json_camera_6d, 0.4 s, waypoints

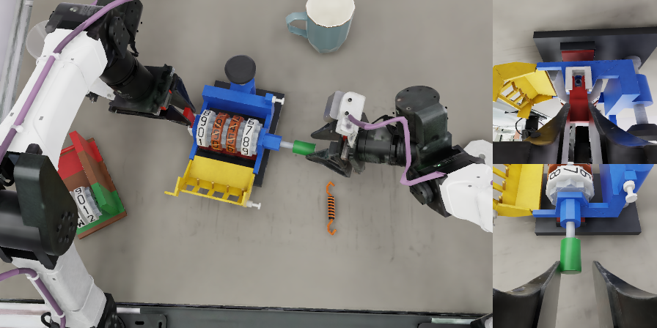R 113 -30 849, -88 -13 46, 27 -93 26, 36. L -104 -82 848, 34 36 87, 26 -92 28, 20. Camera 891, -7 -31 -95
{"right": {"position": [0.113, -0.030, 0.849], "rotation": [-0.395, -0.351, -0.849, 0.269, -0.928, 0.259], "gripper": 0.036}, "left": {"position": [-0.104, -0.082, 0.848], "rotation": [-0.904, -0.137, 0.404, 0.264, -0.924, 0.276], "gripper": 0.020}}

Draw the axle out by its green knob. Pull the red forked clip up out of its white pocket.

{"right": {"position": [0.112, -0.024, 0.850], "rotation": [-0.404, -0.369, -0.837, 0.254, -0.924, 0.285], "gripper": 0.036}, "left": {"position": [-0.104, -0.081, 0.854], "rotation": [-0.905, -0.138, 0.402, 0.264, -0.924, 0.276], "gripper": 0.018}}
